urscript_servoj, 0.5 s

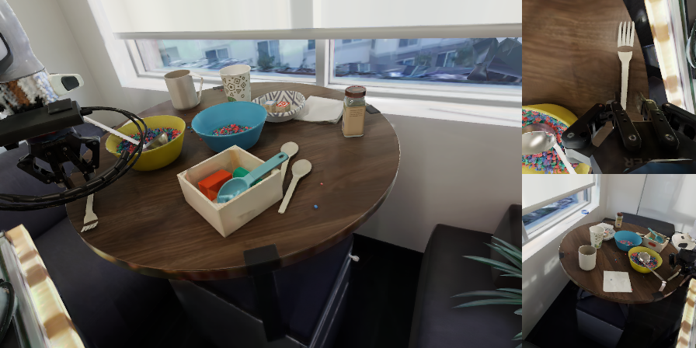R joints 49 -68 -56 -173 -57 107 -28, 259 3 33, -1 -5 -100, -94 33 -1, 30. Camera 227 -583 354, 51 62 -60, 71 -70 -11
servoj([0.8545, -1.1798, -0.9803, -3.0160, -0.9892, 1.8688, -0.4859])
rq_move(168)

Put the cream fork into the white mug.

servoj([0.8878, -1.1272, -1.0530, -3.0187, -1.0529, 1.9160, -0.4568])
rq_move(169)
